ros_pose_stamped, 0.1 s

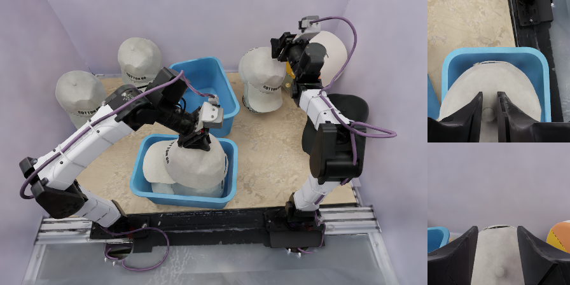R 537 -275 357, 97 21 15, 22 -97 -13, 46. L 154 -17 319, -14 -77 -63, -99 16 2, 16. Camera -171 -28 893, 50 -1 -87, -4 -100 -1
right_pose: {position: {x: 0.5367, y: -0.2753, z: 0.3567}, orientation: {x: -0.653, y: -0.025, z: -0.746, w: 0.128}}
right_gripper: {position: 0.0457}
left_pose: {position: {x: 0.1539, y: -0.0173, z: 0.3189}, orientation: {x: 0.587, y: -0.684, z: 0.272, w: 0.337}}
left_gripper: {position: 0.0158}

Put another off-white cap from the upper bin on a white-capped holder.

right_pose: {position: {x: 0.5367, y: -0.2756, z: 0.3568}, orientation: {x: -0.653, y: -0.025, z: -0.746, w: 0.128}}
left_pose: {position: {x: 0.1506, y: -0.0207, z: 0.3368}, orientation: {x: 0.571, y: -0.686, z: 0.291, w: 0.343}}
left_gripper: {position: 0.0000}
